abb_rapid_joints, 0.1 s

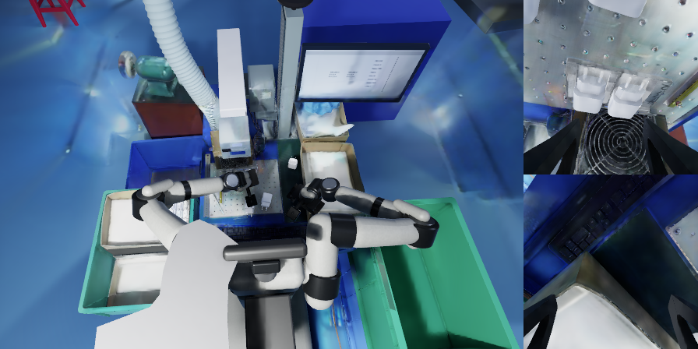R joints -41 84 -60 -142 -30 2 -71, 297 -181 112, -2 1 -100, 67 74 -1, 89. L joints -69 39 -89 -108 -52 3 -59, 440 51 97, 43 5 -90, -22 97 -6, 50. Camera -178 18 1226, 50 -3 -87, -7 -100 0
T_ROB_R: MoveAbsJ [-40.6,83.8,-59.9,-141.6,-30.4,2.0,-70.9], vmax, fine, tool0;
T_ROB_R: g_MoveTo 89.3;
T_ROB_L: MoveAbsJ [-69.4,39.1,-88.7,-108.0,-51.8,3.3,-59.0], vmax, fine, tool0;
T_ROB_L: g_MoveTo 50.3;

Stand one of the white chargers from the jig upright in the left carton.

T_ROB_L: MoveAbsJ [-69.6,33.3,-88.6,-99.8,-59.3,-5.4,-53.6], vmax, fine, tool0;
T_ROB_L: g_MoveTo 49.9;
